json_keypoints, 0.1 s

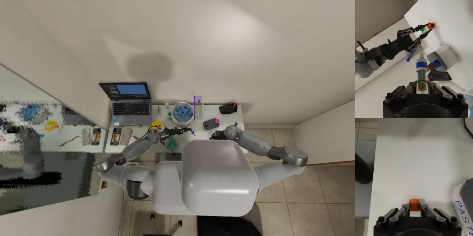R 314 -203 19, 0 32 -95, 100 0 0, 21. L 375 -25 164, 27 -94 -20, 49 32 -81, 24. Camera 29 41 1296, 36 2 -93, 2 -100 -2
{"right": {"points": [313.6, -240.7, 132.4, 293.5, -202.7, 18.5, 334.3, -202.9, 18.6]}, "left": {"points": [342.9, 88.3, 188.8, 385.9, -17.8, 146.7, 364.2, -31.6, 182.2]}}

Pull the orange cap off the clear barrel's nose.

{"right": {"points": [314.3, -239.4, 130.4, 285.6, -201.4, 16.5, 343.5, -201.6, 16.5]}, "left": {"points": [342.8, 88.2, 188.9, 379.8, -21.7, 156.4, 369.9, -28.0, 172.6]}}
